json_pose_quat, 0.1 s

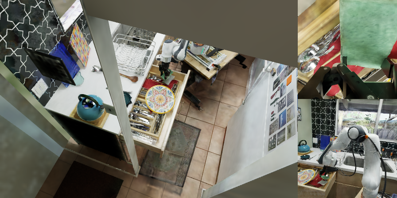R 541 56 170, 30 20 -93, 12 96 24, 58. Camera 1392 833 1693, -34 -39 -86, -75 66 -1
{"arm": {"position": [0.541, 0.056, 0.170], "rotation": [0.142, 0.079, 0.980, 0.112], "gripper": 0.058}}

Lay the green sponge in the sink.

{"arm": {"position": [0.534, 0.054, 0.178], "rotation": [0.139, 0.088, 0.980, 0.109], "gripper": 0.040}}
